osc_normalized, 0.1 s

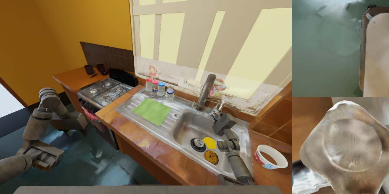R 622 -580 200, 95 -25 -16, -8 29 -95, 48. L 402 401 292, -2 -2 -100, -2 -100 2, 82. Base. Camera 71 1 809, 80 0 -60, 0 -100 0

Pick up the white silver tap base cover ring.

[-0.072, 0.017, 0.024, 0.002, -0.001, -0.005, -0.35, 0.000, 0.000, 0.000, 0.000, 0.000, 0.000, -1.00, 0.000, 0.000, 0.002]
